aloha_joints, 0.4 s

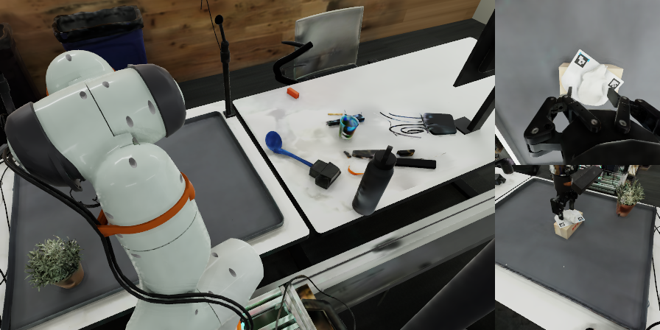R joints 21 16 -11 -126 4 143 105, 549 98 81, 0 0 -100, 99 -13 0, 75. Camera -210 -4 880, 62 -26 -74, -39 -92 -1
[0.368, 0.280, -0.187, -2.198, 0.064, 2.489, 1.824, 0.85]

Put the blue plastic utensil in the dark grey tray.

[0.359, 0.166, -0.202, -2.215, 0.015, 2.392, 1.786, 1.00]
